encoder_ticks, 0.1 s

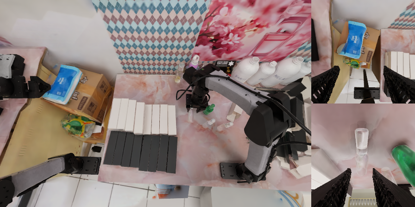R joints 33 126 101 -79 -10 37, 287 -177 53, -30 2 -95, -10 -100 1, 46. L joints 13 76 99 -84 6 10, 274 445 314, 49 1 -87, 1 -100 0, 94. Camera 67 -3 705, 36 3 -93, 3 -100 -2
2423,3478,3197,1145,1934,2466,46,2191,2916,3179,1092,2118,2161,94

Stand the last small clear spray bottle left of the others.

2422,3484,3192,1155,1930,2463,46,2191,2916,3179,1092,2118,2161,94
